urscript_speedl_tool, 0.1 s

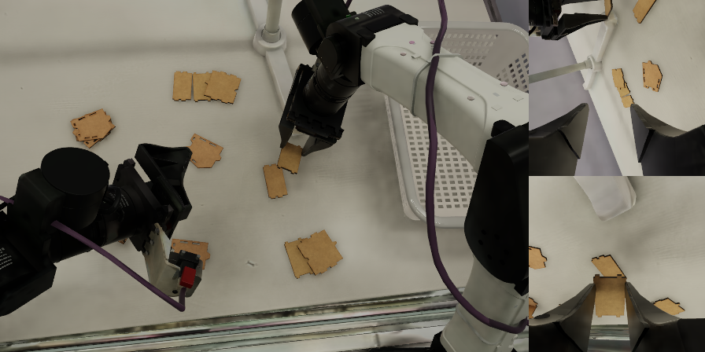R 106 653 317, -14 99 9, 95 16 -28, 32. L -60 570 229, 73 51 45, -33 85 -41, 44. Camera 719, 8 93 37, 100 -9 0

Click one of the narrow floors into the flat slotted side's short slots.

speedl(in_tool([-0.053, -0.036, -0.018, -0.10, -0.09, 0.71]), a=5) # right
rq_move(193) # right
speedl(in_tool([0.012, -0.018, 0.049, 0.06, 0.11, 0.34]), a=5) # left
rq_move(125) # left
